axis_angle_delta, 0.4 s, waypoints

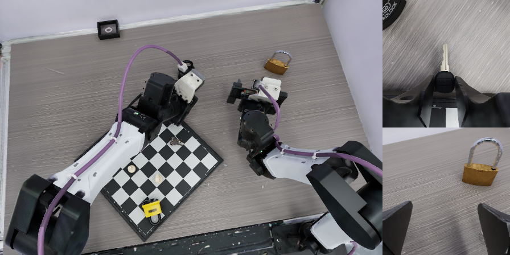R 425 -230 94, 93 -37 -10, -37 -93 -1, 86. L 410 -22 46, 42 -58 -70, -80 -61 2, 26. Camera 152 0 755, 26 -4 -96, -16 -99 0

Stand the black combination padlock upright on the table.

right position: 1.6 -0.6 -0.5; rotation: 0.59 0.50 -0.64 0.8; gripper: 8.7
left position: 1.4 -1.8 -0.9; rotation: -0.41 -0.82 -0.38 3.1; gripper: 0.0
